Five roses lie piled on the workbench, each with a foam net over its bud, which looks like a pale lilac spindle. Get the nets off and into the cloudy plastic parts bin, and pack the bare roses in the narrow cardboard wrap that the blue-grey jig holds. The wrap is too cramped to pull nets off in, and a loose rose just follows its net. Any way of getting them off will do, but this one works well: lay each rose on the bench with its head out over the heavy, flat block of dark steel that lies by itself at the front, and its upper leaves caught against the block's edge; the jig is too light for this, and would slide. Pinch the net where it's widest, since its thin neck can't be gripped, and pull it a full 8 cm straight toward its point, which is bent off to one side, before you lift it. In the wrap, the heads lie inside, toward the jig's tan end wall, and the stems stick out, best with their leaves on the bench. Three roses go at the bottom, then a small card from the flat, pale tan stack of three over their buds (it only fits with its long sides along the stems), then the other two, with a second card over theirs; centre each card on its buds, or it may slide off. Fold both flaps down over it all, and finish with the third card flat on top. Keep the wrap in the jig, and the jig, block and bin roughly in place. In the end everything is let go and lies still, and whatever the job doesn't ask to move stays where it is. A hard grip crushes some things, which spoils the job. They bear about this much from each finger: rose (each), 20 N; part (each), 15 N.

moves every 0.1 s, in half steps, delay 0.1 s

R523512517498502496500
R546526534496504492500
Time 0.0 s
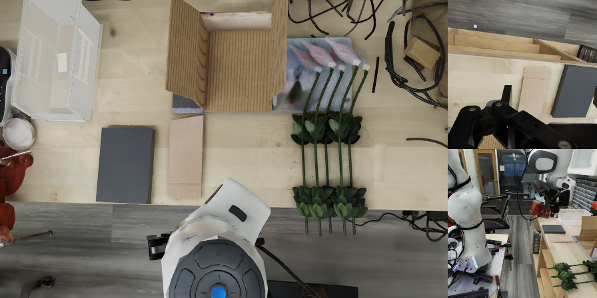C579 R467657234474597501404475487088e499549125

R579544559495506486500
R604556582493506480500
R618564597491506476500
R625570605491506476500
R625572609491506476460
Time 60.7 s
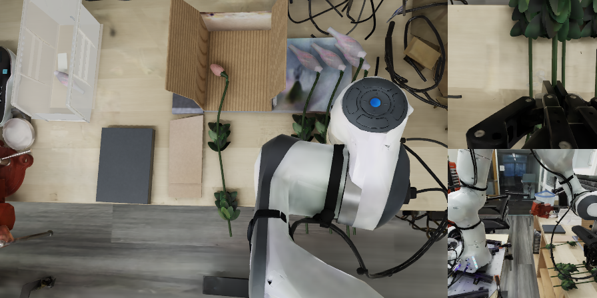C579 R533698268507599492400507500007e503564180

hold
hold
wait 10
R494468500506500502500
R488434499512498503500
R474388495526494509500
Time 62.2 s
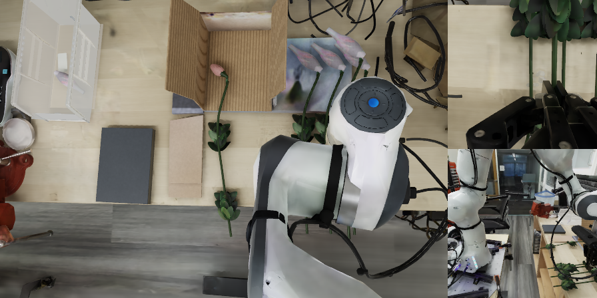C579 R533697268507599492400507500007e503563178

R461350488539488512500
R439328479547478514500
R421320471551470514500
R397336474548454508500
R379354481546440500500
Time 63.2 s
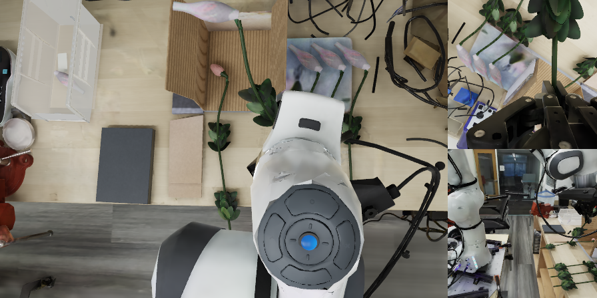C579 R501652273499594534418519445007e498549141

R378480543510406458500
R378482555508408458500
R377486563508408456500
R373492570506408456500
R371496572504408456500
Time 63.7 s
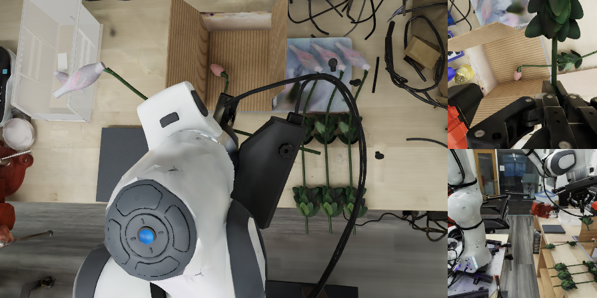C579 R477649279503592539471538412007e495550144

R369500574502408456500
R369502576500408456500
R367508576496408454500
R367512576496408454500
R365526580494410456500
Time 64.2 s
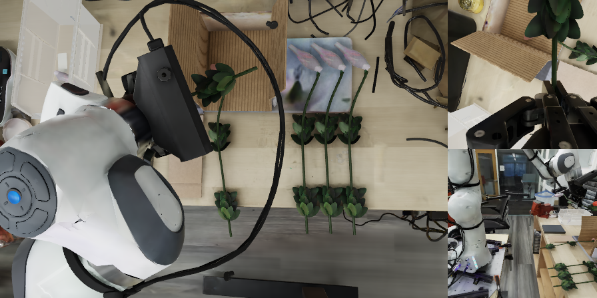C579 R453649289505590543536538415007e490553157

R365536582492410458500
R370560588488412462500
R374580592485416467500
R388608597479426475500
R400628598475434481500
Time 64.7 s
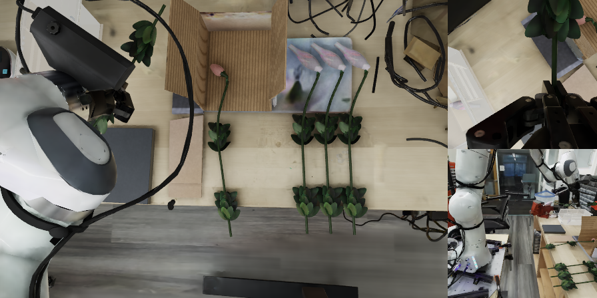C579 R430658299505592540583518448007e482563175

R416644600472444491500
R426654597470452497500
R436658591468462505500
R442660587469468513500
R449648574471474517500
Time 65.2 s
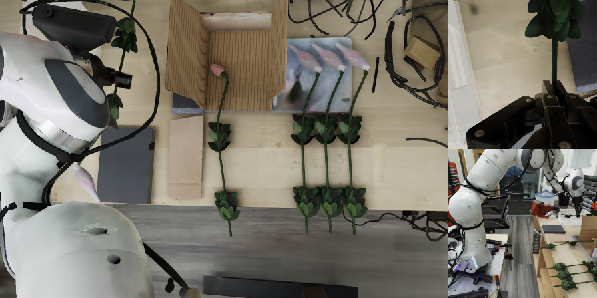C579 R418685312504597525597502476007e474587197

R455638564473480519500
R460616544479486517500
R461598530485490517500
R465576514491494516500
R466560497495496514500
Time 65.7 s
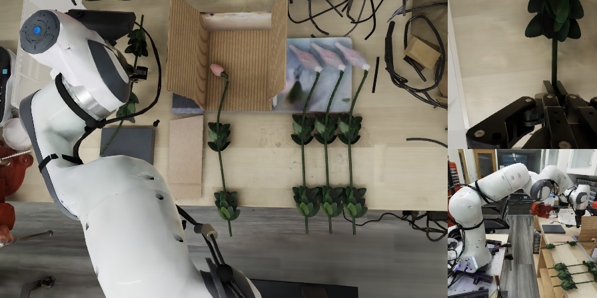C579 R415713319500599511599502487007e470617208

R470534495497498512500
R474510499499500512500
R474498503499500512500
R476498503499500512500
R476498503499500512500
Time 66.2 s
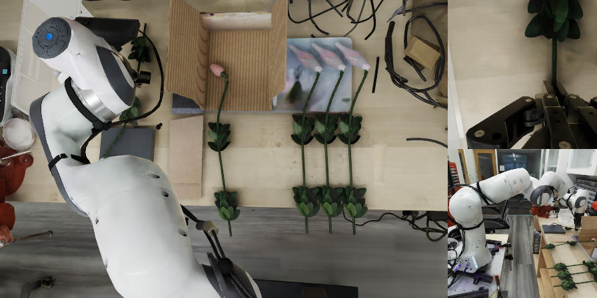C579 R414717318499600510599502488007e469622209

R476498503499500512500
R480500503498498510500
R488500505500498508500
R494500504
hold
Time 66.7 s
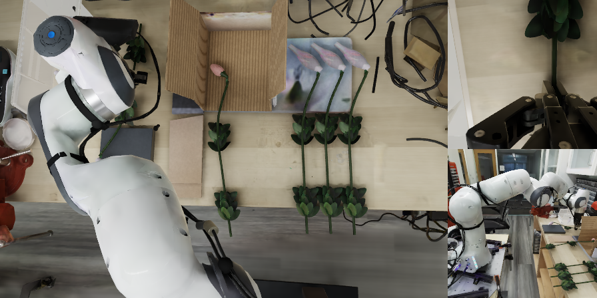C579 R411717318495599509599506488007e469623209

hold
hold
hold
hold
hold
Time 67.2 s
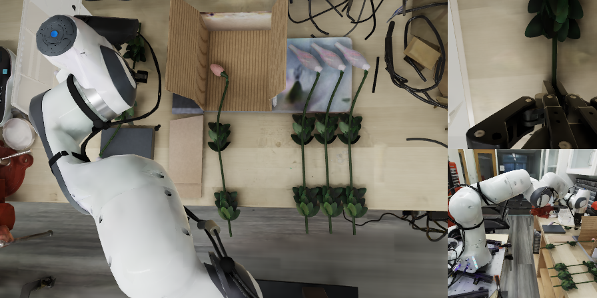C579 R411717319494599509599508488007e469623209

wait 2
R502500498500500498522
R502500498500500498522
R502500498500500498521
R502500498500500498511
hold
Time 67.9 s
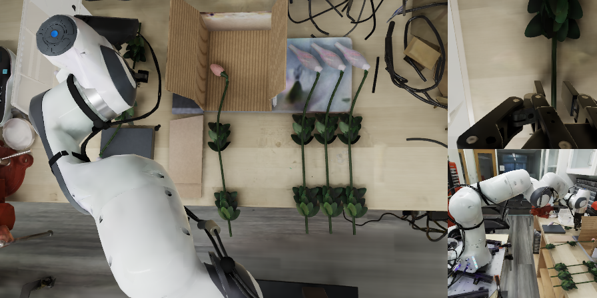C579 R411717319493599509599508488029e469622209

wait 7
R504466496
R506432492500504498500
R511394478496524500500
R518368461492544502500
R523372441484570503500
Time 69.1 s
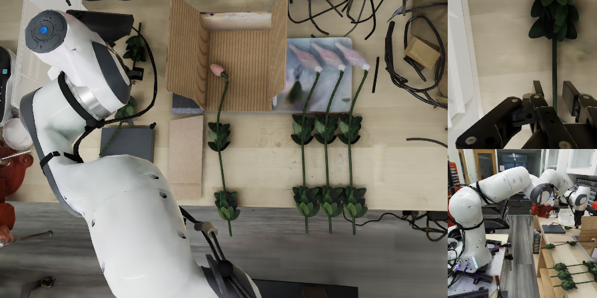C579 R410709319493599511598508484029e469618208

R527388425480586503500
R524416415478596503500
R518438409478600505500
R512458405476602505500
R506470402476604503500
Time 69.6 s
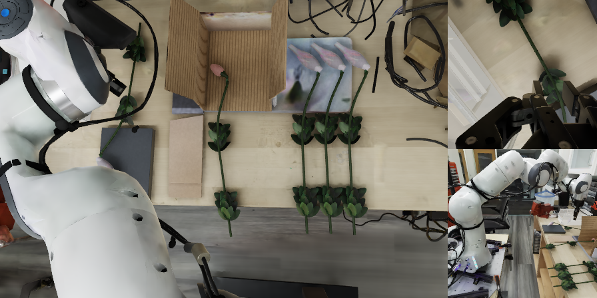C579 R411691309493600504577508436029e472599203

R502476402476604503540
R498478400476604503540
R498480402474602503540
R498482406474602501540
R500486410474602501539
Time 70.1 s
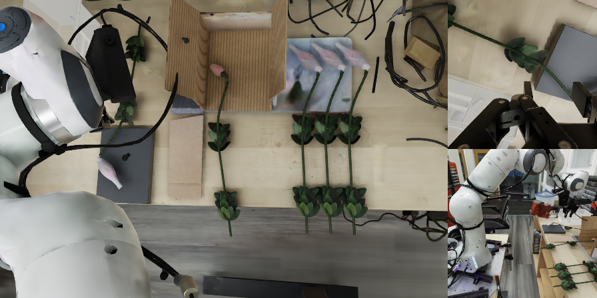C579 R409688293490599493524495403053e473587197

R498490412474602499531
R498496414472600499521
R498500418470598501512
R501506426470588501500
R503508434472580501500
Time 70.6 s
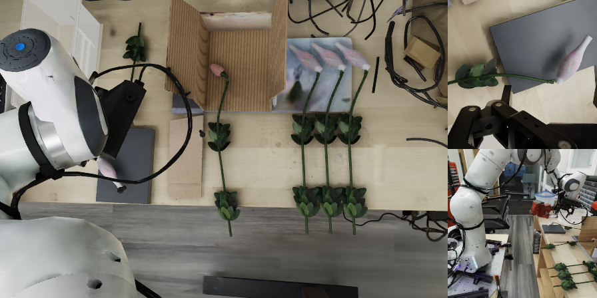C579 R408688277482597482464476410088e474579192

R502512444474568501500
R500514450476560501500
R494522460482546501500
R491530468488534501500
R491522480494522500500
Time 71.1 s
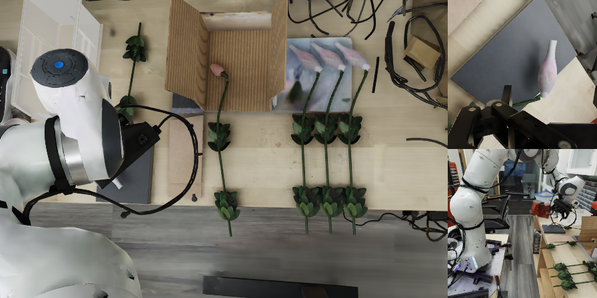C579 R408693267473593474434463434088e475576189

R492510490498514500500
R490500498500510502500
R488494501500508502500
R490492502500506502500
R490492502500506502500
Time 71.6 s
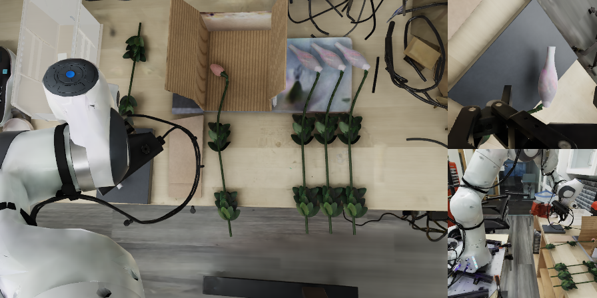C579 R408695265472592474432462437088e475576189

R492492500
R492494500
R496496498
hold
hold
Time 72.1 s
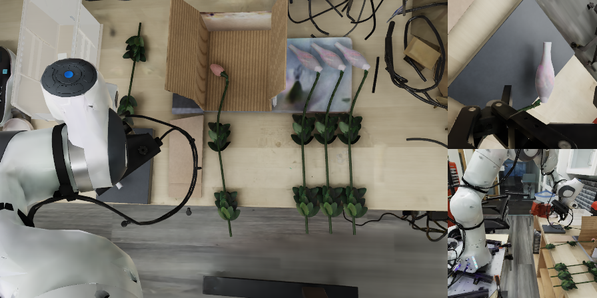C579 R407694266471592475431461439088e475576189

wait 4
R488520501
R478540501
R478542501
R474552501
R474554503
R476552505
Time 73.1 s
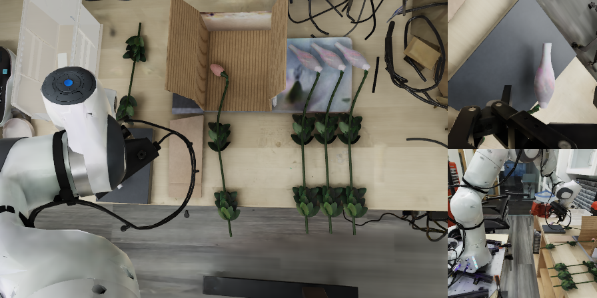C579 R405698264471592475431462439088e474577190

R478542507
R480536509
R482532509
R482530511
R482530509
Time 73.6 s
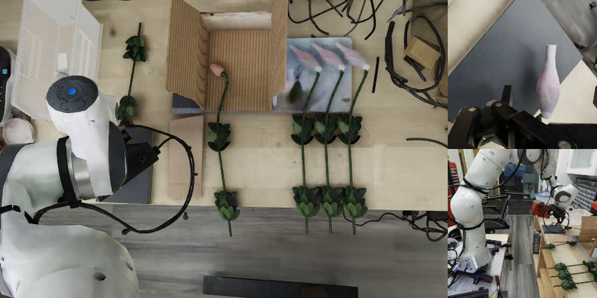C579 R403704263471592475431462439088e472580191

R484528509
R484528509
R484528509
R486524511
R486520511
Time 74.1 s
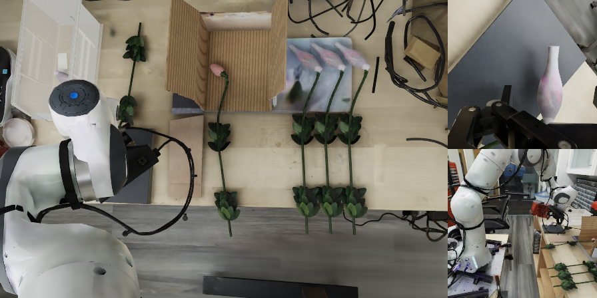C579 R402707263471592475431462439088e471581192

R489516513
R489512513
R489512513500500500460
R488512511500500500460
R490510508500500500460
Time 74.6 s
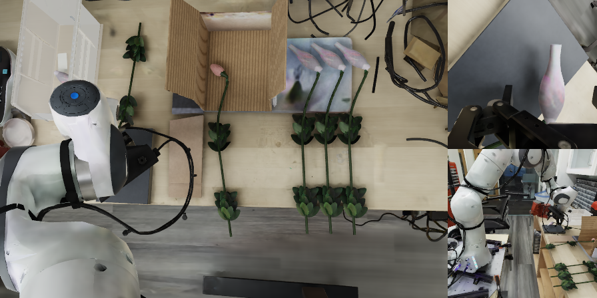C579 R401708263471592475431462439081e471582193

R494506506500500500460
R500502504500500500463
R502498502500500498472
R504496500500500498482
R504496498500500498491
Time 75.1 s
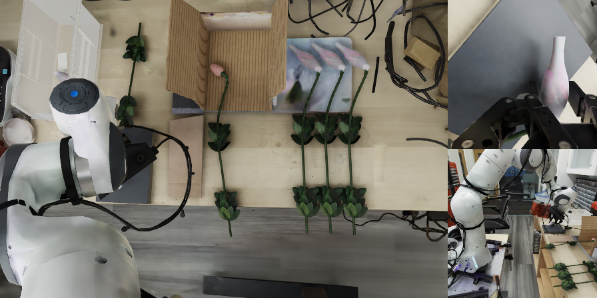C579 R400709264471592475431462439034e470584194

R506498496
R506498496
R506498496
R506498496
R506498496
R506498496
R506498496
R506498496
R506498496
R504498496
R504498498
R504498498
R502498498
hold
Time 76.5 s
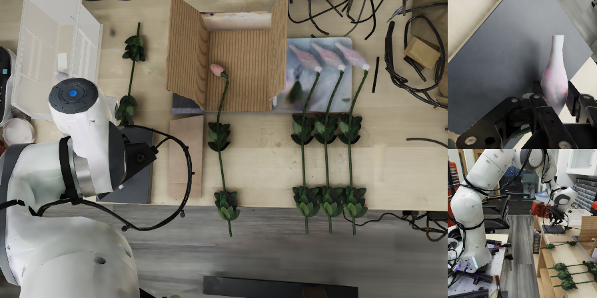C579 R400709264472593475430462439029e470584194

hold
R502500498500500500540
R500500500500500500540
R500500500500500500540
R500500502500500502540
R500500502500500502539
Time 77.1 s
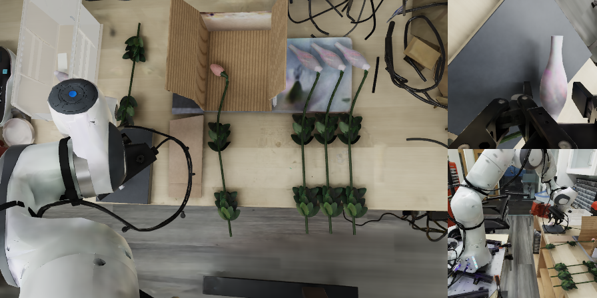C579 R401709264472593475430462439054e470583194

R500500502500500502530
R500500502500500502521
R500500500500500502512
hold
hold
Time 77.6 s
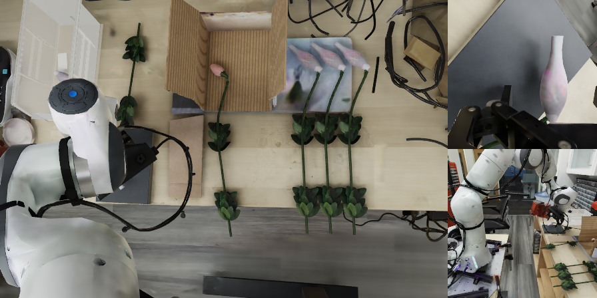C579 R401709264472593475430462439088e470583194

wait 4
R496498500
R496500500
R496500498
R498500498
R498500498500500502460
R498500500500500500460
R498500500500500500460
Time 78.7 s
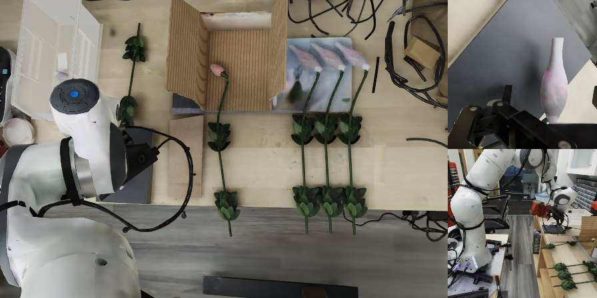C579 R401709264472592475430462439082e471583194

R498500500500500500460
R500500500500500500462
R500500500500500500472
R500500500500500500481
R500500500500500500491
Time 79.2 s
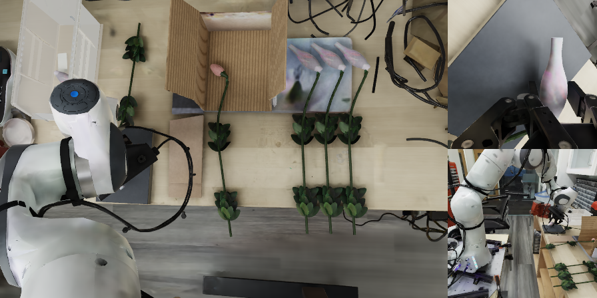C579 R401709263471592474431462439034e471583194

hold
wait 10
R511500487
R523500475
R534500462
R542498454
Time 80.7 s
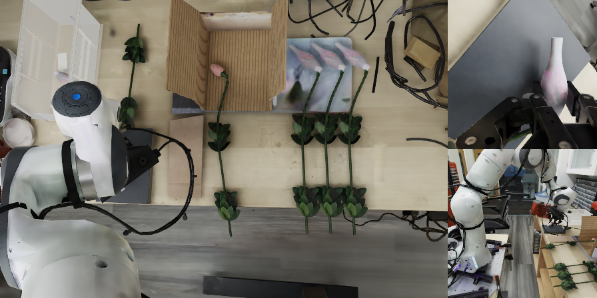C579 R403710262471592475431462439029e471581192

R553496440
R561494423
R553494422
R556494413
R553492426
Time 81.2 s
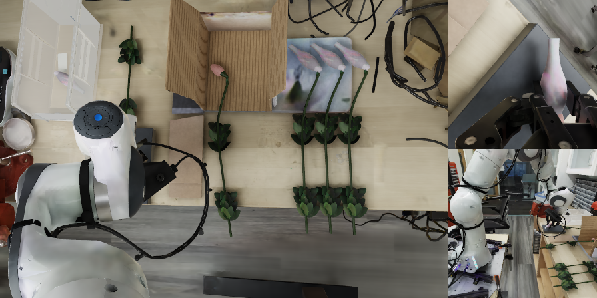C579 R411710254471592475430462439029e474575189

R547492436
R536486454
R523482469
R511452483
R504426492
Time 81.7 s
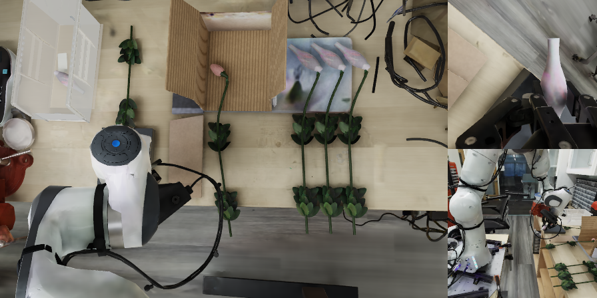C579 R418709244472592474430462439029e478569183

R500434496
R500452494
R500474492
R500492492
R500498492
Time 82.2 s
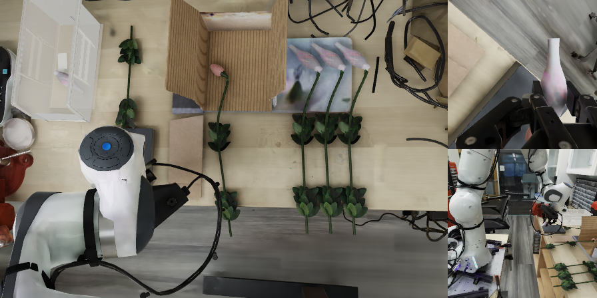C579 R419700244471593477431463438029e479565178

R498498494
R498496498
R496496500
R496496502
R496496504
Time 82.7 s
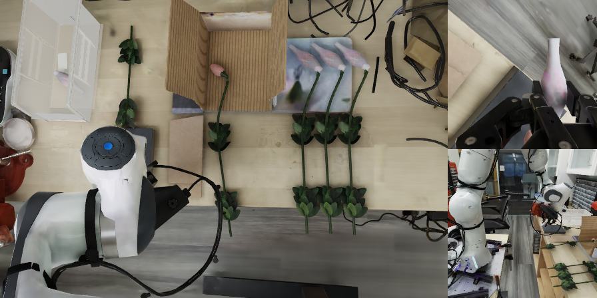C579 R419700243471592475431462439029e480565178

R496498506
R498500506
R500502504
hold
R502504502
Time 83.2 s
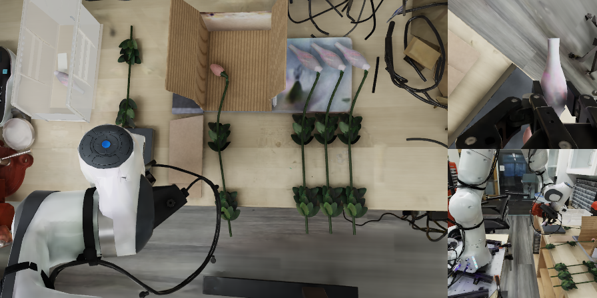C579 R418700244471592475431461439029e480565178

R502504502
R502504502
R502504502
R502504502
R502504500
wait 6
R483478517504502500500
R465458530506504500500
R432442557512506499500
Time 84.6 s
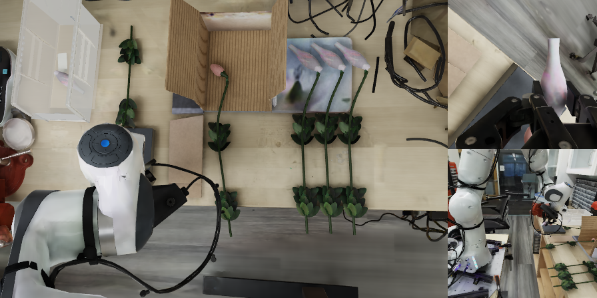C579 R418699245471593475430462439029e479565178

R405434574516506499500
R386434587518508499500
R374442596520508501500
R372450606520510501500
R375456614520510501500
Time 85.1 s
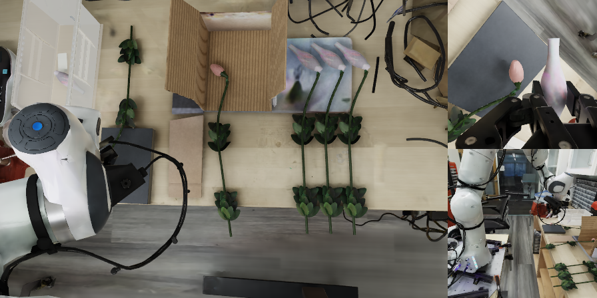C579 R401686259470595487427469439029e475567179

R375460622522510501500
R373462626522510501500
R376466632524508501500
R376468635524508501500
R388480647524506501500
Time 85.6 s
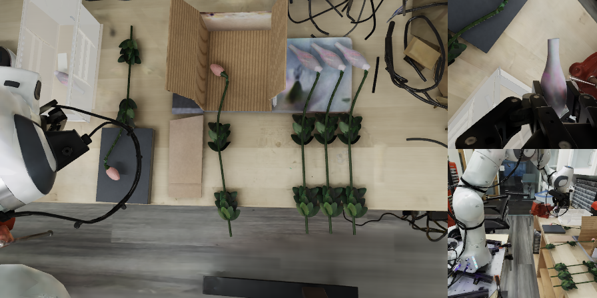C579 R378676282469595505423478440029e465580187

R401492656526506501500
R423522655528500499500
R440548647532494497500
R453572612532486495500
R459586580530480493500
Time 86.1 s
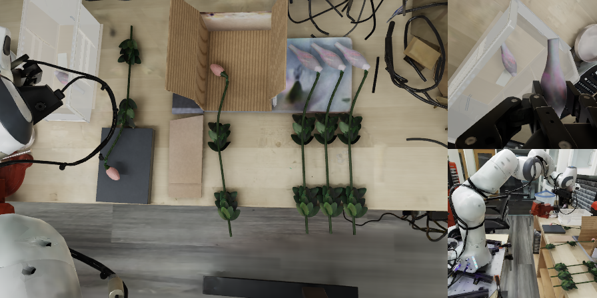C579 R369677306471594519421488439029e457598196

R460586548530474491500
R463580530530472491500
R467574515526470491500
R470570507524472489500
R476564505520476491500
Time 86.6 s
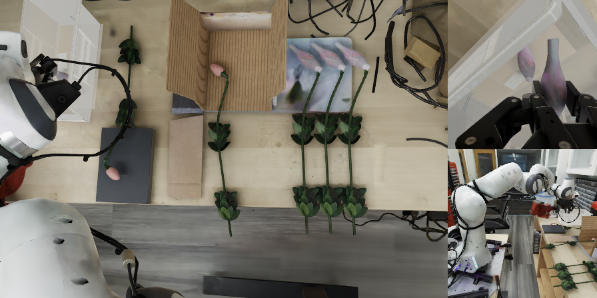C579 R367696313474593527428501431029e452616199

R476560505518480493500
R478556505514484495500
R478552505512486497500
R478532505510488500500
R476514507510490502500
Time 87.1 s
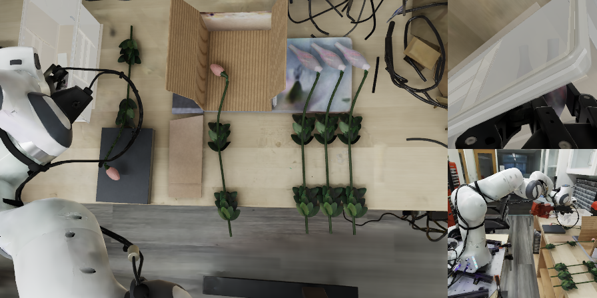C579 R367708313476592530432506427029e451623199

R478500505508490500500
R480494503508490500500
R480492503508490500500
R482494501508490500500
R482496501506492500500
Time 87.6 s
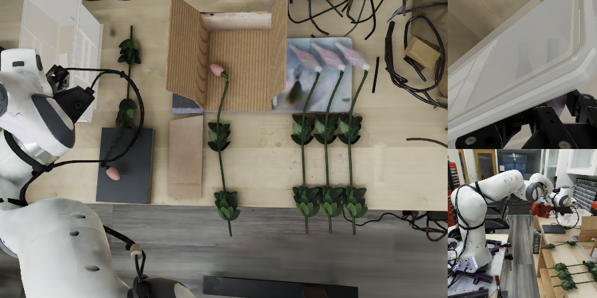C579 R366710314476592531434508426029e450625199

R488498499504496500500
R492500500
hold
hold
hold
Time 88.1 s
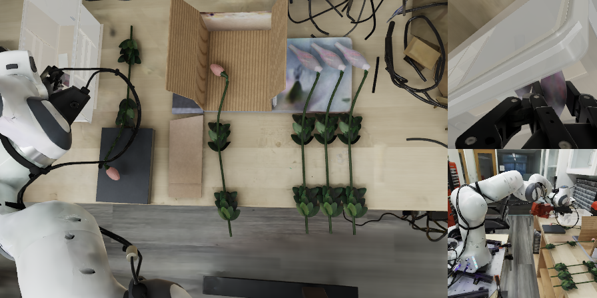C579 R364709314475591533436510424029e450626199

hold
hold
hold
hold
hold
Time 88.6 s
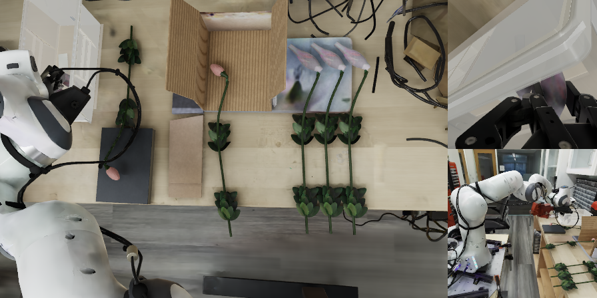C579 R364709314475591533436510424029e450626199

R502500498500500500509
R502500498500500500509
R502500498500500500508
hold
hold
